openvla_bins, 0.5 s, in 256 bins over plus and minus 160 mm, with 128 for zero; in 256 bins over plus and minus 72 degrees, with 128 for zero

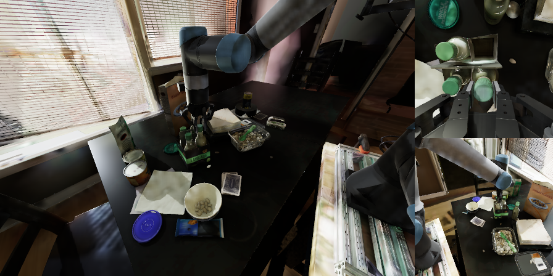R -29 -42 529, 3 80 59, 91 -28 32, 25. Camera 463, -4 -80 -59

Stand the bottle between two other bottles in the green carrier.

128 129 128 128 128 128 113
